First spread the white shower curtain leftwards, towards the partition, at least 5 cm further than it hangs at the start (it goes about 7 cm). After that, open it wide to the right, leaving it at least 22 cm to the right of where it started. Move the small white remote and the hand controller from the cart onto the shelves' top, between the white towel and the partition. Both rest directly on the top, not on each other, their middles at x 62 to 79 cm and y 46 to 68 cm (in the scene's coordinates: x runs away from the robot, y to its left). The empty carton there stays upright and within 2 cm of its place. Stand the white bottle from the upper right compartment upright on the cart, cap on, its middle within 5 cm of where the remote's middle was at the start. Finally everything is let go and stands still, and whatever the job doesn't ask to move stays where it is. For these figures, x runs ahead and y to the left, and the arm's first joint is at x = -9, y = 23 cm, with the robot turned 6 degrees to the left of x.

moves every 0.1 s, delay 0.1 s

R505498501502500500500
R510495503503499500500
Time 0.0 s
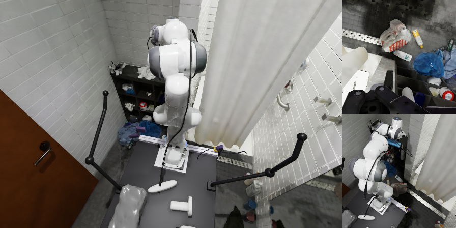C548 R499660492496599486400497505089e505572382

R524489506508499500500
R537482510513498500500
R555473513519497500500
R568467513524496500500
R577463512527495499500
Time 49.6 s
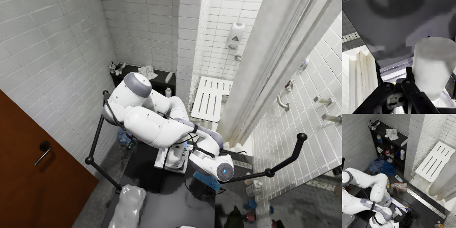C548 R552718351503586551416475547043e458595354

hold
hold
R502499506500497501490
R505498512500495501490
R511493528500488502490
R517489542500482503490
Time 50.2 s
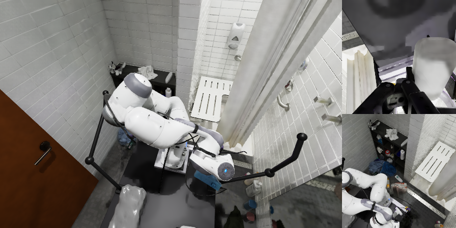C548 R553718353501586552414474545043e459595353

R522483564499474505490
R524481580498470506490
R521479592497468506490e554494459
R516479597496469506490e565491462
R508479598495472504490
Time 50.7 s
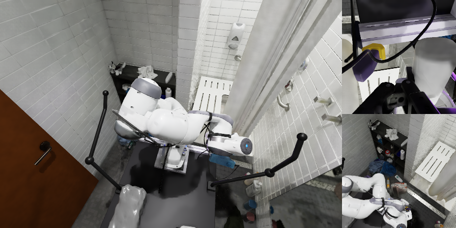C548 R562711378480585549406469515043e473594341

R503479598495476503490
R496481596494481500490
R494483595494484497490
R489487593493488493490
R484490593492491491490
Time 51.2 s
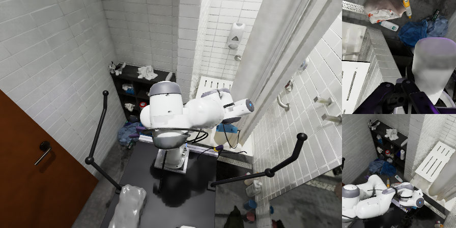C548 R562702417465586536407467488043e497591333

R477493592492494489490
R472496591492497489490
R467499590493499488490
R465501588493501487490
R463503587493502487490
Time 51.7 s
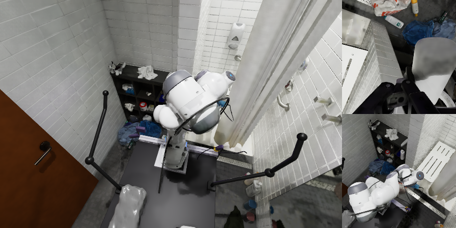C548 R552696453472592529404476483043e515583343

R462504587494503487490
R459506587494504487490
R457509587495505487490
R454512587496506488490
R451515587498507490490
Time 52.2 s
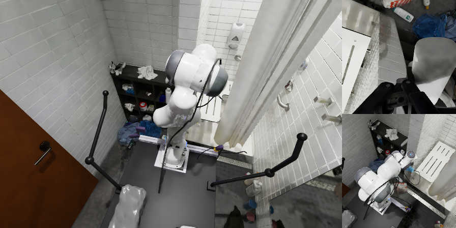C548 R533693485485595526401488488043e519574368

R449517587499508491490
R447519587500508492490
R446521587501509493490
R445523588502510494490
R446525589504511494490
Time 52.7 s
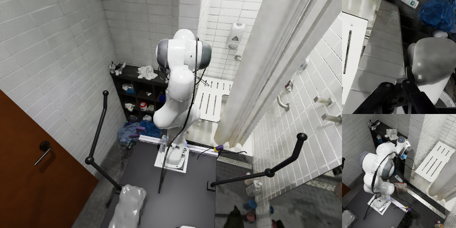C548 R510694515495596527400496497043e510573398

R446527590505511494490
R447529591506512495490
R447531592507512496490
R449534595508513497490
R452537597509513497490
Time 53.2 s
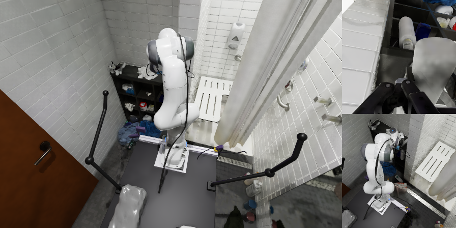C548 R487699545503594533401498513043e497583423

R458542599509513496490
R462547600510513496490
R475555593508511496490
R485561586506509497490
R499565570504506497490
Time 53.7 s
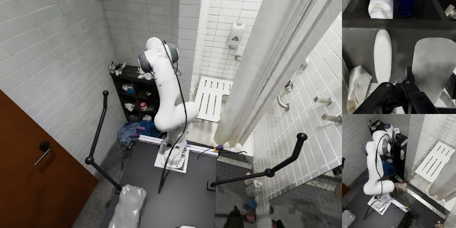C548 R469710575509590543404497528043e482604443

R509565557502504498490
R514559542
R515553532
R512543522
R508537515
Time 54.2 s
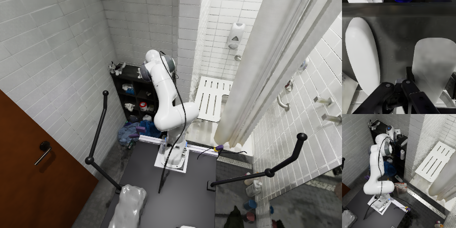C548 R470728591513588545405498532043e479627456

R506533509
R506531506
R507529503
R508527502
R508523501
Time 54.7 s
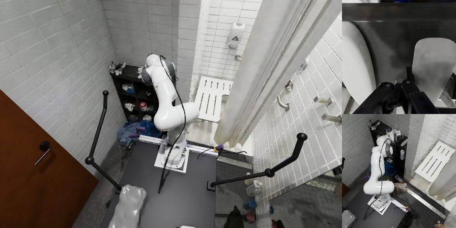C548 R470735594514588545405499532043e479635459

R508519501
R508516501
R508514501
R508514500
R508514500
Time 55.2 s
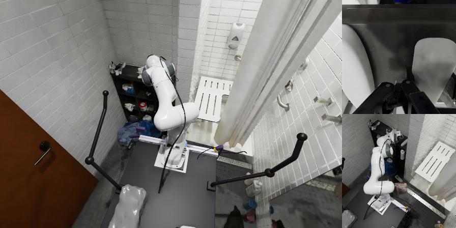C548 R470737595514588545405498532043e480637459

R508513500
R505509500
R502504500
R498500500
R497498500
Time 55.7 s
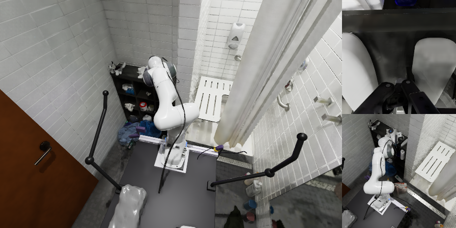C548 R472741594513589544406497533043e481639460

R498498500
hold
hold
hold
hold
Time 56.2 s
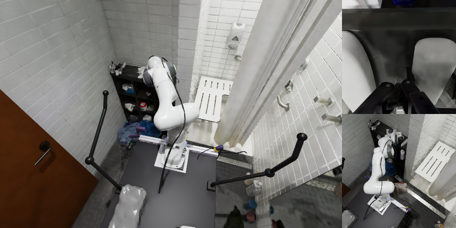C548 R471740595513589544405497532043e481639460

hold
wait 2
R501499499500500500522
R501499499500500500522
R501498499500500500522
R501498499500500500514
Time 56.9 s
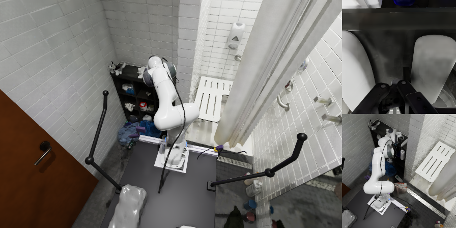C548 R471740595513589544405497532056e481639460

R500492496
R499487493
R497473485
R496462477
R495456470
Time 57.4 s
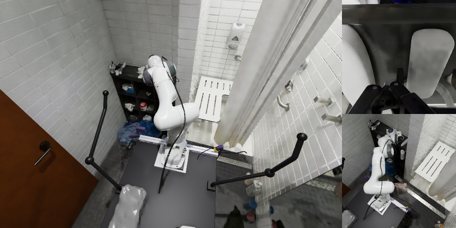C548 R471736595512588545405497532065e481636459

R496454466
R498464466498497496524
R501474467499494494524
R504491469499487487521
R505503471499481482511
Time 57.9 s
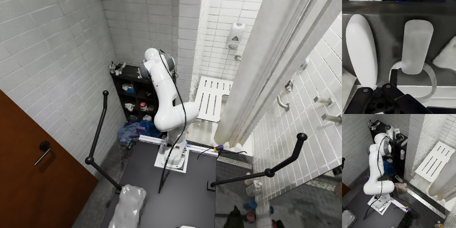C548 R468722589513588546404500528083e478622454

R506515471499472474500
R505523471498466468500
R505528470496462464500
R505531470495461462500
R505533471493461460500
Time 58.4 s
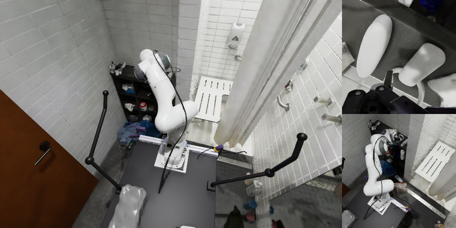C548 R468728580525582551407535490089e471620449

R505534471492461459500
R505533473490462458500
R505531474489463457500
R506530477487464456500
R506530479486465456500
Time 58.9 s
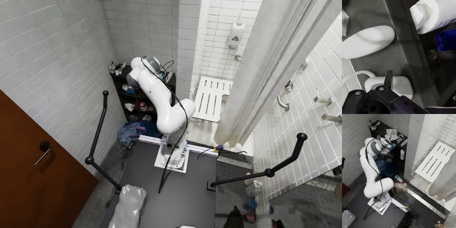C548 R469741568539572557452569445089e458626443

R509531482485467455500
R511531484485468454500
R512531486484469453500
R511530489484469453500e482537491
R509527493484470454500e486536493
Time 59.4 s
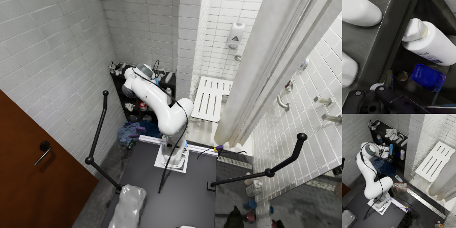C548 R472755559551560561521561423089e449637439

R506524497484471456500
R504521500485474460500
R503519501486478464500
R503515504489482470500
R502513506491485475500
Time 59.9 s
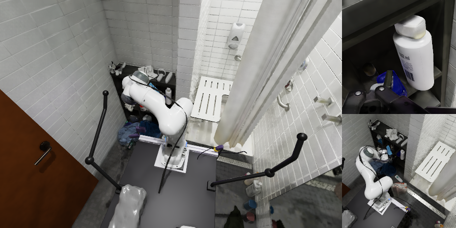C548 R476764555557546568568520430089e444647436

R502510509495490482500
R502507511497493488500
R500504510499496493500
R499502509500497497500
R499500509
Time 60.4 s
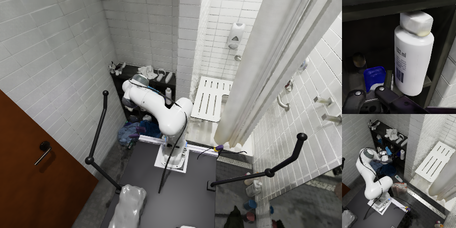C548 R477768555557541571578500437089e444653436

R499499508
R500499508
R500499508
R500500507
R501501505
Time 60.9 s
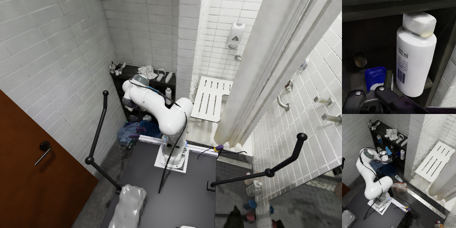C548 R477767556557540572579499438089e444653436

R500501502
hold
hold
hold
hold
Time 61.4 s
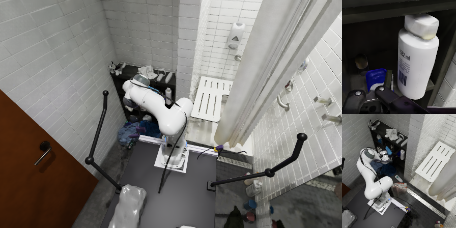C548 R477768557557540572579499438089e445654437

hold
hold
hold
hold
hold
